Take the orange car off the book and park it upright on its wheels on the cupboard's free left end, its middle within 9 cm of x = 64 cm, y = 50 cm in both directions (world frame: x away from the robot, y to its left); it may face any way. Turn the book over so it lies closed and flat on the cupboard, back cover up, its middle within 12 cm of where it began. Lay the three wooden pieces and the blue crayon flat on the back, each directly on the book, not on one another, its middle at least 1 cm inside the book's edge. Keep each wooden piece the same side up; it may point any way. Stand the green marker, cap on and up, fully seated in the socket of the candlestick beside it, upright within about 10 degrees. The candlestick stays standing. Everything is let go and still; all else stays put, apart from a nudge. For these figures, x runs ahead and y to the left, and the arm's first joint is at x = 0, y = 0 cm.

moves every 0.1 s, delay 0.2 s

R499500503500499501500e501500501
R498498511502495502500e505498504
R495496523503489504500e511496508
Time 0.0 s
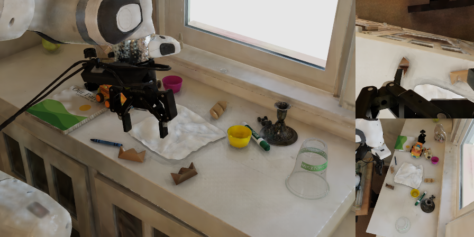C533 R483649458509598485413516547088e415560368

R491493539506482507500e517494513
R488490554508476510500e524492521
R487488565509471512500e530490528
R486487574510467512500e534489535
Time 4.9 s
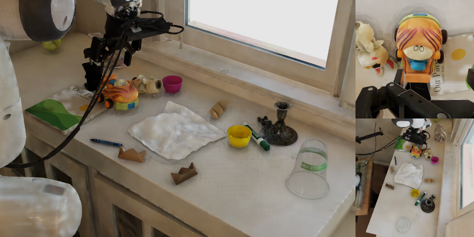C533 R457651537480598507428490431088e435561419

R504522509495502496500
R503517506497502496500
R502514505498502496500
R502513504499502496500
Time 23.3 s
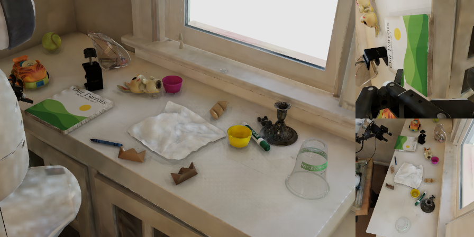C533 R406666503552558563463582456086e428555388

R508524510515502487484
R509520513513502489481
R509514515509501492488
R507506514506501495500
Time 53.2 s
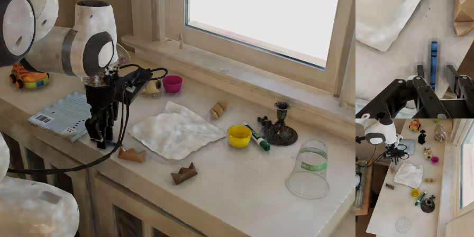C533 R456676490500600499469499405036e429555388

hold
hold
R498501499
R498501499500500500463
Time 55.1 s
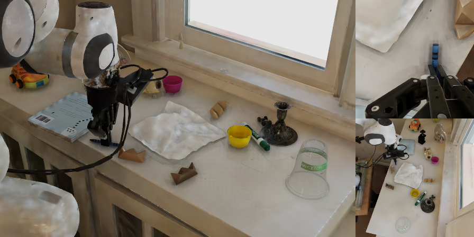C533 R456675490500600500470500405007e429555387

R492459504
R487459509
R477468516
R469477521
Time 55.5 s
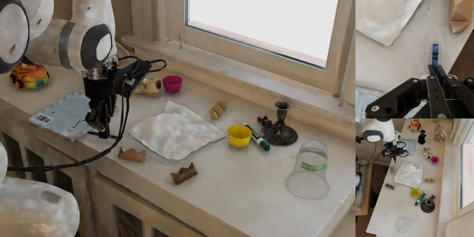C533 R455669490500600502471502404007e428556383

R463484525498503500493
R460488527497503501493
R460490529497503501493
R462491530496503502493
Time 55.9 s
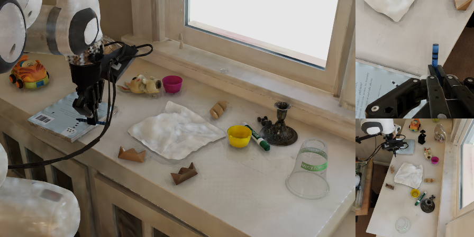C533 R447663495501600503473503404007e427556382

R473493523496504502493
R478498520496504502493
R481503518496504502493
R485509514497504501493
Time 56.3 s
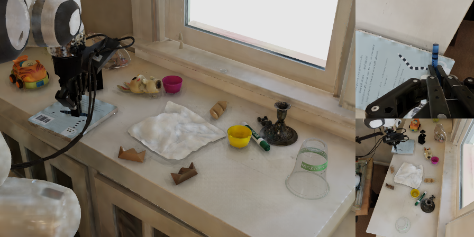C533 R437661501501600503473503404007e427555387

R488513512497504501493
R491513511498503501493
R494512511499503501493
R496510510500503501493
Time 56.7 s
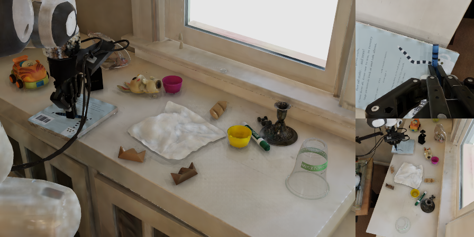C533 R434664503501600501473501404007e427555391

R496508509500503501493
R496507508500503501493
R496507507500503501493
R496507507500503501493
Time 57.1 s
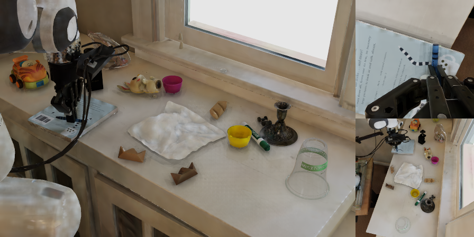C533 R434668504501600500473500404007e427555394

R496506506500503501493
R496506506500503501493
R496506506500503501493
R496504506500503501493
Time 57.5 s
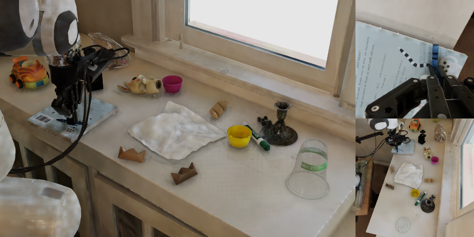C533 R434670504501600500473500404007e428555395

R496502506500503501493
R496501506500503501493
R496500506500503501493
R496500506500503501493
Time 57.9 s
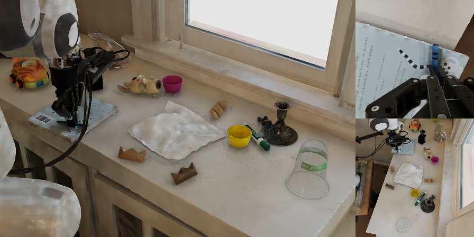C533 R434671504501600500473500404007e428555396

R497500506500503501493
R498499505
R500499505
R501499504
R502499502
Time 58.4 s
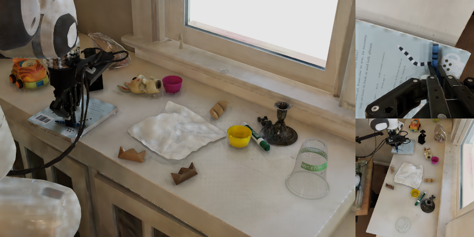C533 R432671505500600500470500404007e428555396

R502499500
hold
hold
hold
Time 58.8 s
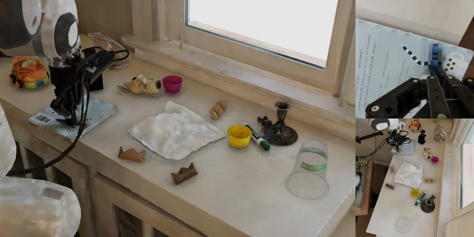C533 R433671506500600500470500405007e428556397

R500499498
R500499498
R500499498
R500499498
R500499498
R500499498
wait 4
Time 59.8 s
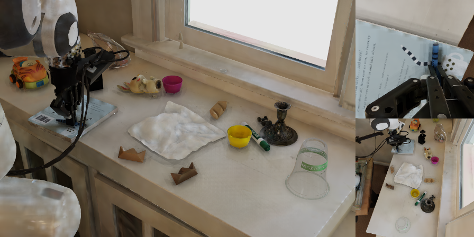C533 R433671506500600500470500405007e428556397

R500499499500500500518
R500499499500500500518
R500500500501500500517
R500500500501500500508
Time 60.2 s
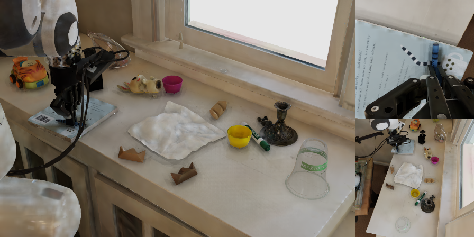C533 R433671506500600500470500405012e428556397

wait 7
R500495499
R500488500
R501473499
R501460497
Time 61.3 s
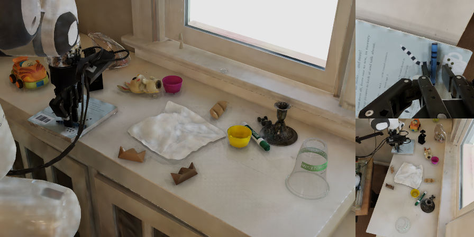C533 R433670506500600500469500405025e427555396

R508455492499499500509
R515455488499499500509
R524460482498499500517
R531466478498499500510
